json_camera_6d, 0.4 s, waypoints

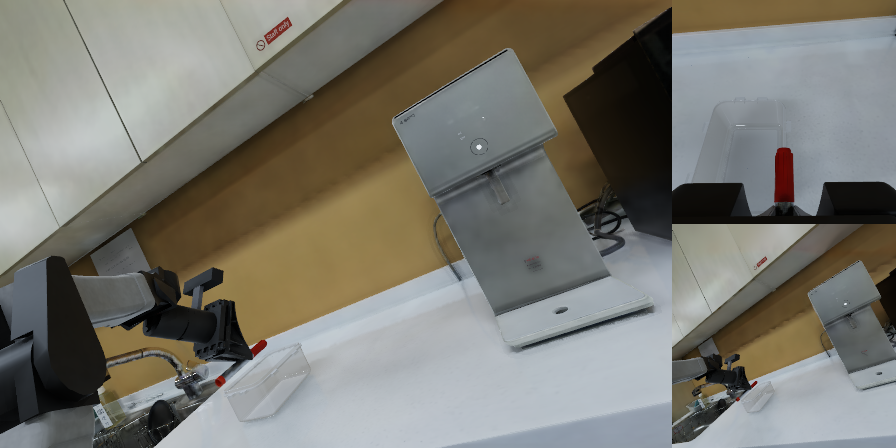R -181 263 650, 59 38 71, 80 -40 -45, 13. Camera 267, -45 -89 4
{"arm": {"position": [-0.181, 0.263, 0.650], "rotation": [-0.112, -0.834, 0.541, 0.799, -0.399, -0.450], "gripper": 0.013}}

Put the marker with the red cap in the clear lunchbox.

{"arm": {"position": [-0.180, 0.300, 0.761], "rotation": [-0.137, -0.866, 0.480, 0.814, -0.375, -0.444], "gripper": 0.000}}
